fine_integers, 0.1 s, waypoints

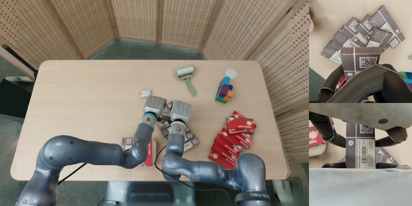R 447 -95 156, 11 46 -88, 97 -23 0, 46, tips -19 94 119, -37 131 137, -41 83 88, -49 72 68, -62 80 53. L 457 -53 152, -10 -44 -89, 97 -22 0, 46, tips 15 88 121, 32 127 140, 31 77 82, 45 70 68, 61 81 61. Camera 223 -27 897, 36 1 -93, 2 -100 0
44699,-9479,15619,-21834,-17238,-5461,4606,-1860,9369,11922,-3659,13099,13737,-4071,8312,8764,-4906,7241,6849,-6216,8024,5286,45750,-5252,15167,21883,17464,-5311,4620,1503,8811,12112,3171,12689,13980,3087,7700,8200,4500,6951,6823,6098,8065,6054

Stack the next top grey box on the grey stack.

44658,-9444,15605,-21827,-17247,-5420,7134,-1886,9299,11994,-3664,13279,13751,-4071,8312,8764,-4905,7241,6847,-6216,8025,5285,45761,-5262,15181,21793,17445,-5275,2827,1509,8791,12134,3171,12689,13980,3087,7700,8199,4500,6951,6823,6098,8065,6054
